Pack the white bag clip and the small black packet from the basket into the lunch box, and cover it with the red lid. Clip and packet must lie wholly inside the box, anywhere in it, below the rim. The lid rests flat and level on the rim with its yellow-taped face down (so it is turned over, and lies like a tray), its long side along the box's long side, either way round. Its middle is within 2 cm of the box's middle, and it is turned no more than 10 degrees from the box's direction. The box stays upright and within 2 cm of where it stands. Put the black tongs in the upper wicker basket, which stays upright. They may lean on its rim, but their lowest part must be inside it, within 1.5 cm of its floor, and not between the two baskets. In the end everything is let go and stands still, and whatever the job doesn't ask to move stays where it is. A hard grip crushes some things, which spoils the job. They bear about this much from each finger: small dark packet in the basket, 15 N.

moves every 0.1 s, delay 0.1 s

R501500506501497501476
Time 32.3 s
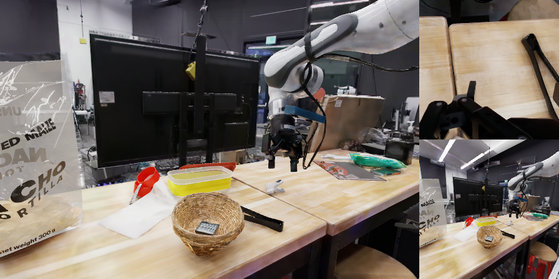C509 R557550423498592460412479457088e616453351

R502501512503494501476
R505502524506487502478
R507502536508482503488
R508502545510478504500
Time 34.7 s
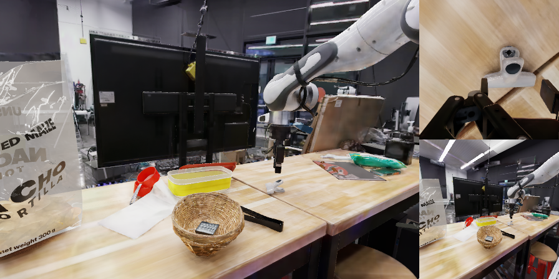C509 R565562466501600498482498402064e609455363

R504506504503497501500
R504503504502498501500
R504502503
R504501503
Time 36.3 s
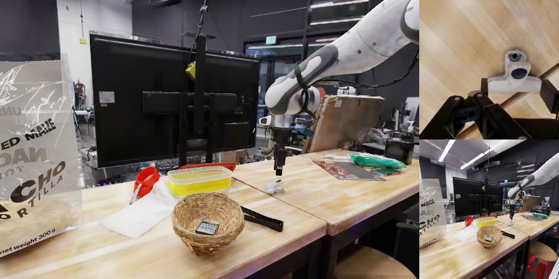C509 R566563467500600500485500401064e610455363

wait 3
R501506495500499500500
R503511491500498500500
R504519491
R504522492
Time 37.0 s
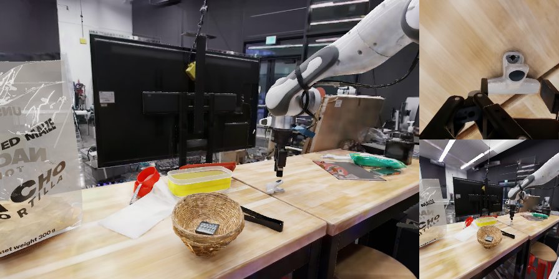C509 R567566466500600499486499401064e610455363

R503520495
R502518497
R500516500
R500514502
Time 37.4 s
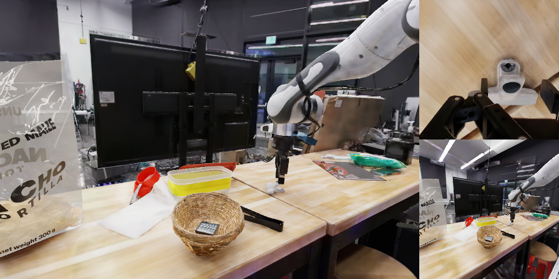C509 R568571463500600500486500401064e610455363

R499514504
R499511505
R498512505
R498513505
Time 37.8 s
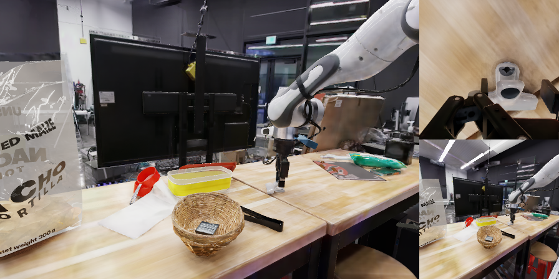C509 R568573463500600500486500401064e610455363

R498514505
R498512505
R498510506
R497507506
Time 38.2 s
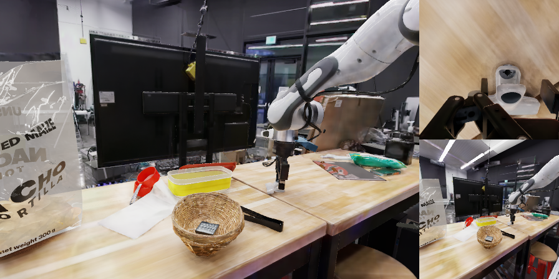C509 R568575463500600500486500401064e609455364

R497505506
R497505505
R497505505
R498504505500499500460
R498503504500499500460
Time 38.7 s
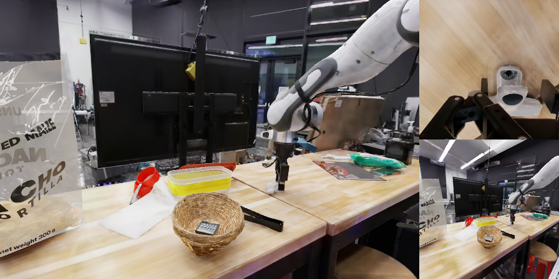C509 R568576463500600500487500401062e609456365

R498501504500500500460
R498499503500500500460
R498498503500500500460
R499498501499500500467
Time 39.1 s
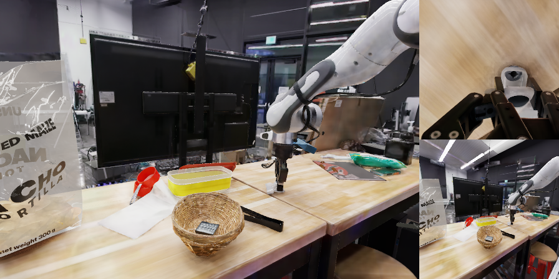C509 R568577464500600501487501401032e608456366

R499499500499500500468
R500500499499500500468
R501500498499500500468
R501499498
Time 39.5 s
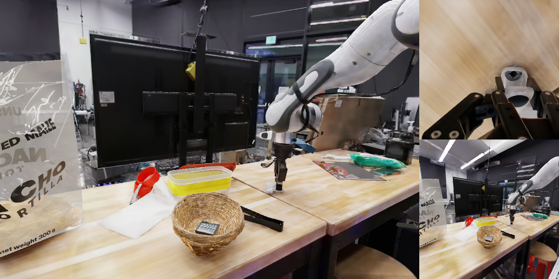C509 R567577465500600500487500401032e608456366

R501499498
R501499498
R501499498
hold
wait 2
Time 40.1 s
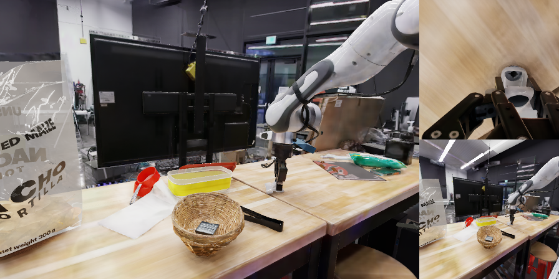C509 R567577464500600500487500401032e608456366

hold
R501488500500502500490
R501478500500504500490
R498456500500509500490
R497438499501514500490
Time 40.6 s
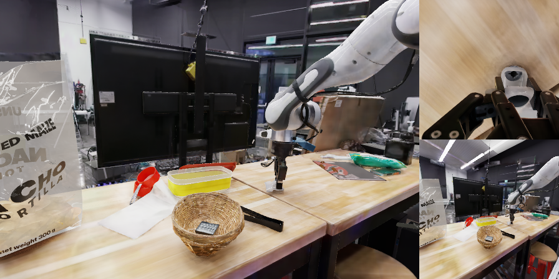C509 R567573465500600499486499401032e609456365

R486429498501520500490
R475427497502524499490
R463444497502525499490
R457462498501524498490
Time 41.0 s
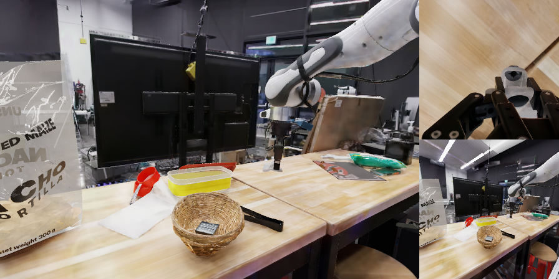C509 R561552464498600499467499406032e611455360

R458479500501522498490
R457492502500522498490
R455500505500522498490
R452504506500522498490
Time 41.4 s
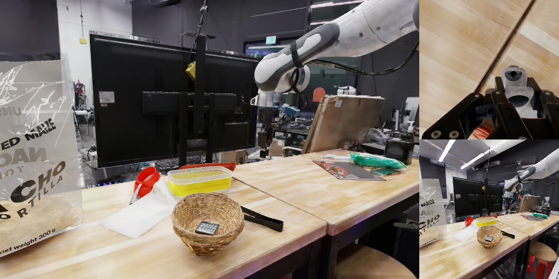C509 R548545463498600500450499414032e608455361

R463505506499517498490
R462505506499516498490
R460504507500518498490
R454504507500520499490
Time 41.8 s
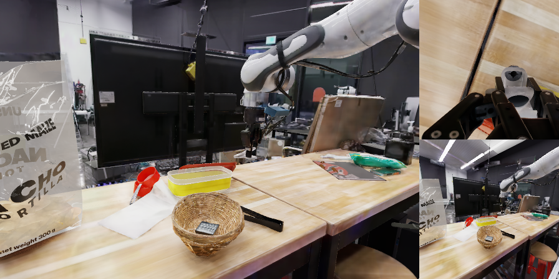C509 R537546463499600500437499422032e603457365

R462504506500516499490
R460504505500516499490
R459504506500518498490
R456504506500519498490
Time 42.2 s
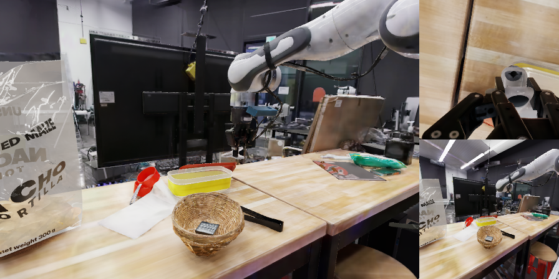C509 R525546463499600500427499432032e598459369

R462504505500516498490
R466505506500514499490
R471505507500513499490
R475504507500513499490
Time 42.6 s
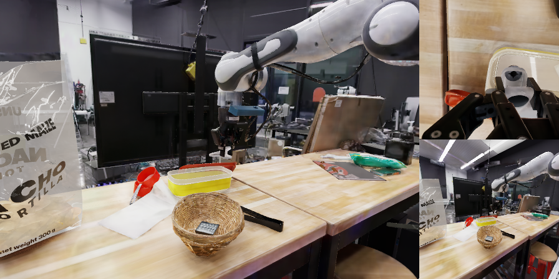C509 R514547463499600500419499441032e593462373

R478503505500511499490
R480503504500510499490
R485503504500508499490
R487504503500508499490
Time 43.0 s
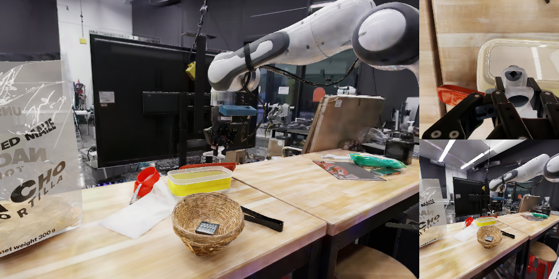C509 R509546464499600500415499447032e590463375

R488504503500507499490
R487504503500507499490
R487504503500507499490
R488504503500507499490
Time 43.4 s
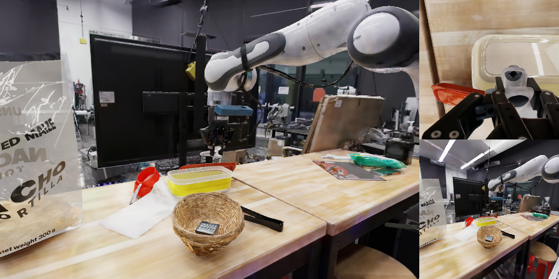C509 R506546464499600500413499450032e588465376

R491504502500506499490
R494504502500505499490
R496504502500504499490
R497504502500504499490
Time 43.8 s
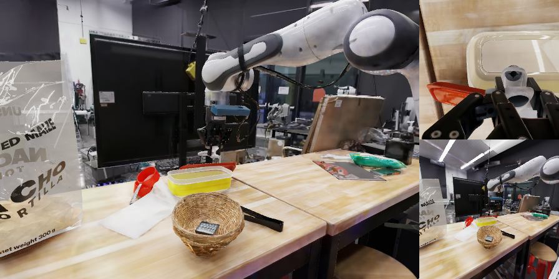C509 R505547464499600500412499452032e587465377

R498504502500504499490
R498504502500503499490
R498503501
R499501501
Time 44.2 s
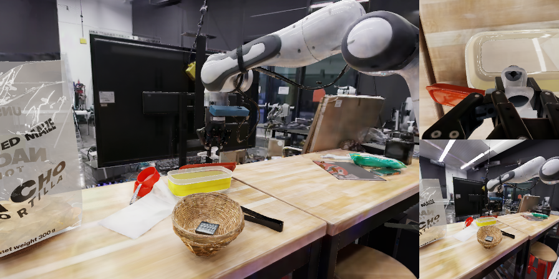C509 R504548465499600499411499455032e586466378

hold
R501499501
R502499501
R502499501
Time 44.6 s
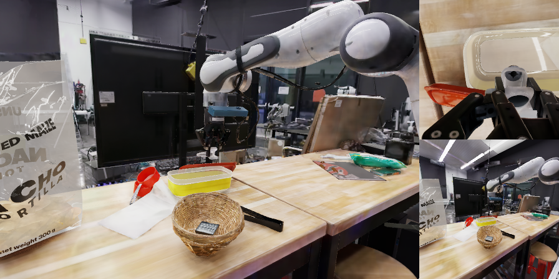C509 R504548465500600499411499455032e586466378

R502500500
R502500501
R502500500
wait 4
R501508495500498500490
R501516492500497500490
R501530487500495500490
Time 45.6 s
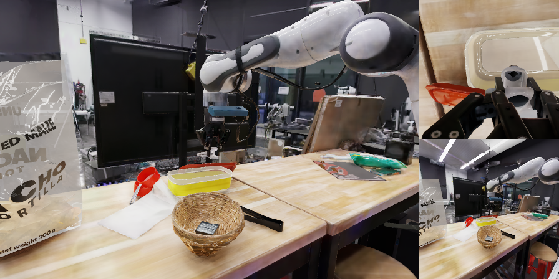C509 R504548464500600499411500454032e586466378

R501541485501494500490
R500537488502494501490
R501538493502495502490
R501535497502497502490
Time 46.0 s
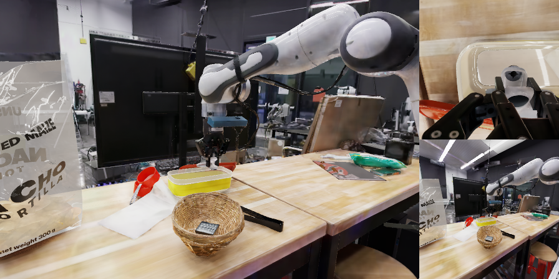C509 R504559460502600499412501452032e585466378

R501531500501497502490
R501529501501498502490
R500526502501498502490
R499523503502498502490
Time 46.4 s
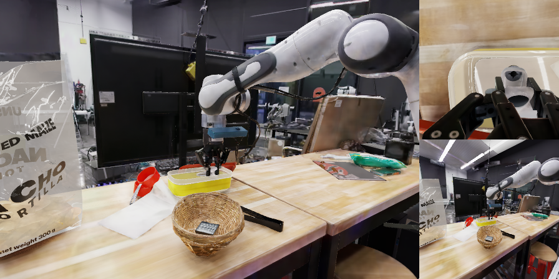C509 R504567460502600498413501452032e584467378

R499519503502498502490
R499516503502498503490
R499512502502498503490
R500511502501498502490
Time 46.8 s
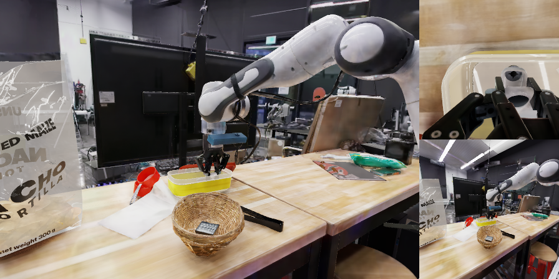C509 R504571460502600499413501451032e583468379

R500511501501498502490
R499513502501498502490
R499513502501498502490
R499511502501498502490
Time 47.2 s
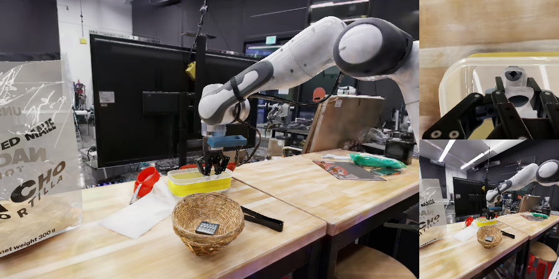C509 R505573460502600499413501451032e583468380

R499507502502498503490
R499505502502498503490
R499503502502498503490
R501502501501498502515
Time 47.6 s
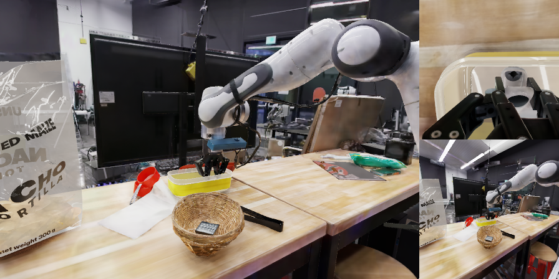C509 R504575460501600500413501451032e583469380

R501501500500499501515
R502499499500499501515
R502498499500500501509
R502498499
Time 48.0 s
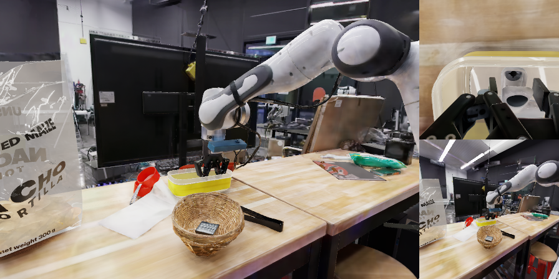C509 R504576461500600500414501449047e583469380

R502498499
R501498499
hold
hold
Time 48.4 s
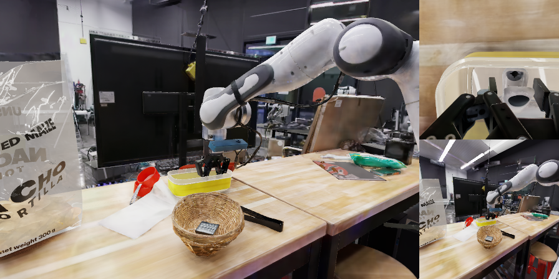C509 R504575461500600501414500450047e583468379

hold
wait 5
R500491500
R500481500
R500460500
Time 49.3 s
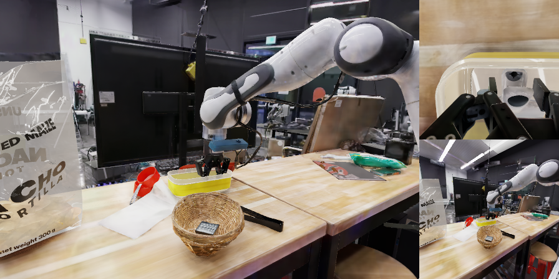C509 R504574461499600501413500450047e584467379

R500443499
R500432488499497499509
R499429477499494499509
R497449463499491498508
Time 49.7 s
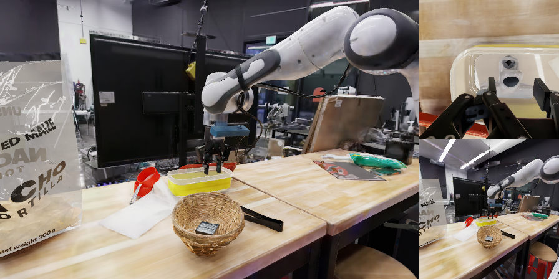C509 R504558459499600501415499448056e588464375

R496469454499489498500
R496487448499488498500
R500499461499491497500
R503502461499491497500
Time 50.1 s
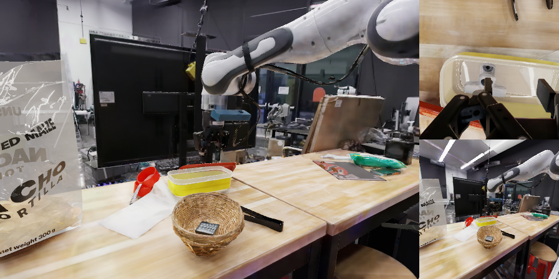C509 R501550446498600500421499439056e592460368

R504502460500490498500
R504501455500489498500
R503499464501491499500
R502498462501491500500
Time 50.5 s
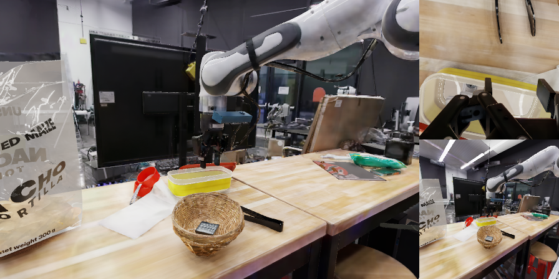C509 R502551434500600498427499432056e595458364

R501498461502490500500
R500499456502489500500
R499499466502491500500
R499499464502491501500
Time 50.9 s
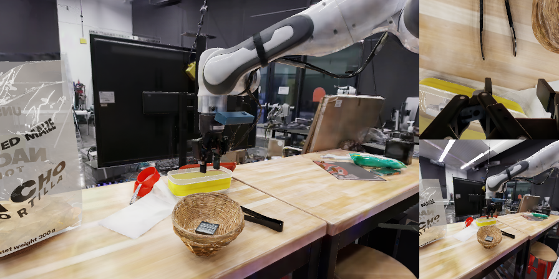C509 R501550423501600498434499425056e598456359

R499499463502490501500
R499499457502489501500
R499499466501492501500
R498498464501491501500
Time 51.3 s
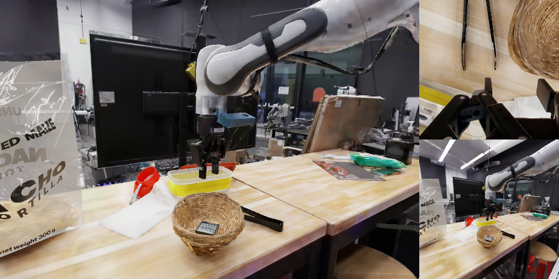C509 R501551411501600499442500419056e601455354

R498498462501490501500
R497499457501489501500
R497498466501491501500
R497499465501491501500
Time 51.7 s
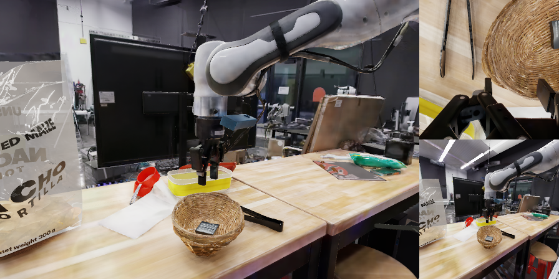C509 R500551400501600499450499413056e604454351

R497499464501490501500
R497500462501490501500
R497499468502492501500
R497502473502492501500
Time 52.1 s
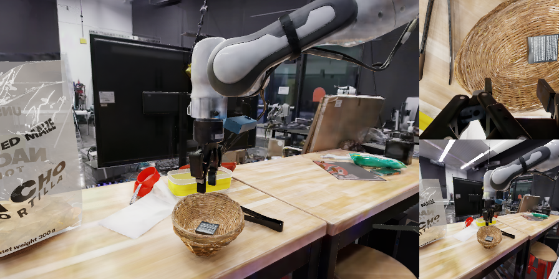C509 R499552389501600499459499409056e607454348

R497503479501493502500
R497505482501494502500
R497505484501495501500
R497504486501495501500
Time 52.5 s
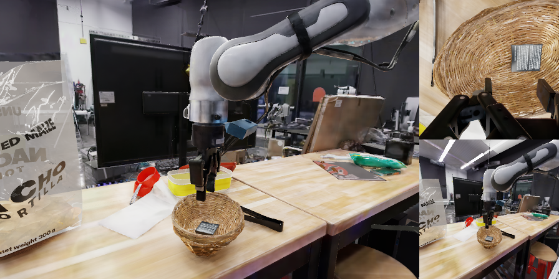C509 R499554383501600499465500406056e608454346

R497501489501496501500
R497502493501497501500
R497503495
R497505496501498502500
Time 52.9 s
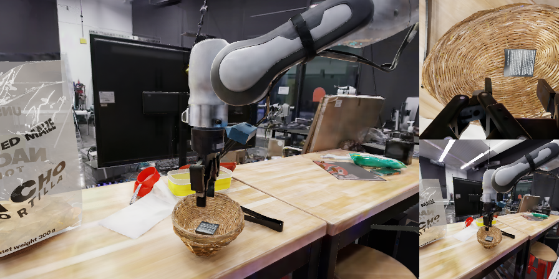C509 R499555381501600499468500405056e608454346

R496506496501497502500
R496504497
R496501497
R496499498
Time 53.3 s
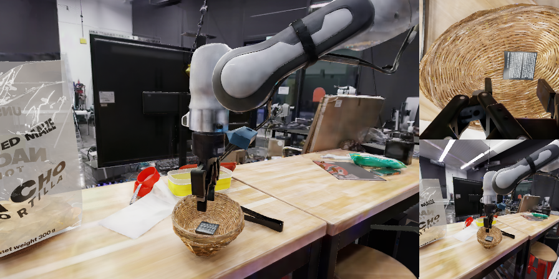C509 R500558380501600499470500405056e608454346

R495497498
R496497498
R497498499
R498498500
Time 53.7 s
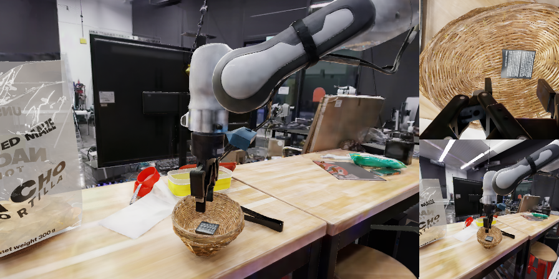C509 R499557380500600500471500404056e608454346

R499499501
R500499502
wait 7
R502506495
R505513490
R507521488500501499500
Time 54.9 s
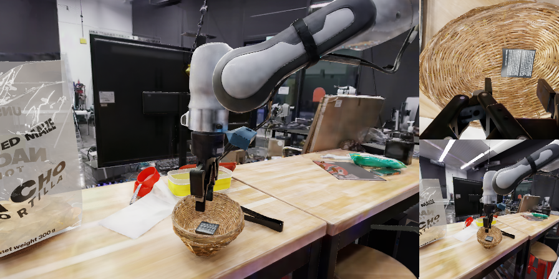C509 R499557379500600500471500404056e608454346

R508527488
R507527490
R505525493
R503522496
